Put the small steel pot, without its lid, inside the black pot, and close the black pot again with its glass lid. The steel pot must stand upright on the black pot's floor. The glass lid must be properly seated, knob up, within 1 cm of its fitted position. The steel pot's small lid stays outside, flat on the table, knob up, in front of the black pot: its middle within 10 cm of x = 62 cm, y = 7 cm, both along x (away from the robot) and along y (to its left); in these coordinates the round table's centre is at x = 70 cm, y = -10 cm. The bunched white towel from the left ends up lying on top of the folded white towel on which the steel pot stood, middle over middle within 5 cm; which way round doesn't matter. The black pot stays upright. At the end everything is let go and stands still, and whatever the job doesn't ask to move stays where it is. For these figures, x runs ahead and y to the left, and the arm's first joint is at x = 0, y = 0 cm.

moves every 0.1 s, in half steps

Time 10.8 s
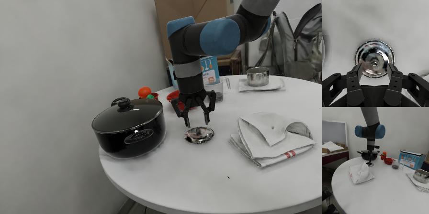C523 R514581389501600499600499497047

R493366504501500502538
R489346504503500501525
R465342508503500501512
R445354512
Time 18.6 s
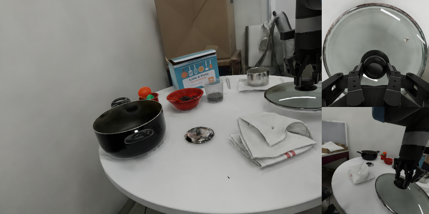C523 R607573406500600500600500498042

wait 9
R501508502
R501516502
R500528500
R500534500
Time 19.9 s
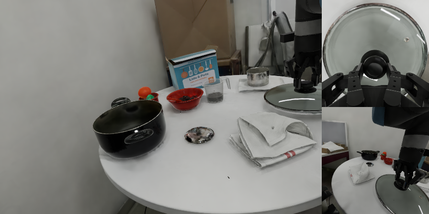C523 R607575406501600500600499498042

R499534498
R499528496
R499516496
R501510496
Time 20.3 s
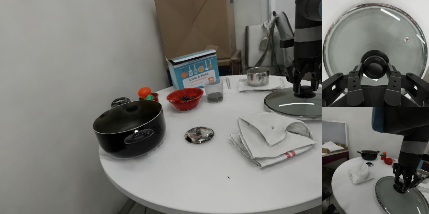C523 R608579406501600501600499498042

R501506496498500501528
R499506496498500501528
R499506496498500501528
R499504496498500501520
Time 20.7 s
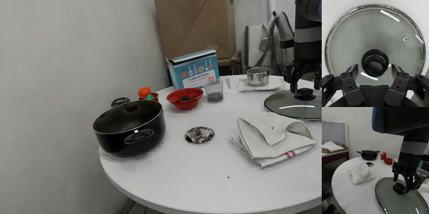C523 R608580406500600500600500498066

R499504496498500501507
hold
hold
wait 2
R500484500
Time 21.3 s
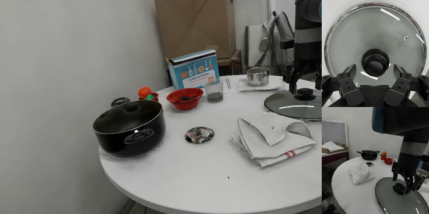C523 R607580406500600499600500498070

R500468500
R501434508
R501410516
R500398549502502499480
